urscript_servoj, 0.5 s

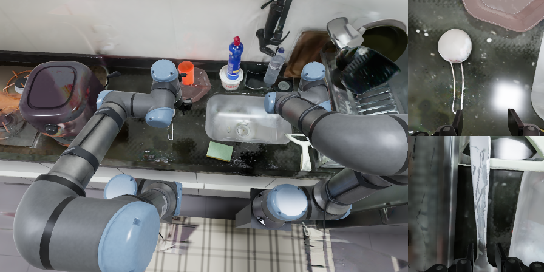R joints -84 -97 -129 -42 74 -183, 450 -444 64, 6 -26 -96, -12 96 -27, 27. L joints -92 -73 -133 -59 90 -13, 349 134 158, 10 -1 -99, 19 -98 2, 54. Camera -125 -11 1005, 40 2 -91, 6 -100 0
servoj([-1.4734, -1.6888, -2.2523, -0.7305, 1.3002, -3.1856]) # right
rq_move(176) # right
servoj([-1.6072, -1.2664, -2.3196, -1.0263, 1.5722, -0.2324]) # left
rq_move(99) # left

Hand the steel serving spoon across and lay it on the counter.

servoj([-1.4979, -1.7044, -2.2517, -0.7025, 1.3283, -3.2279]) # right
rq_move(97) # left
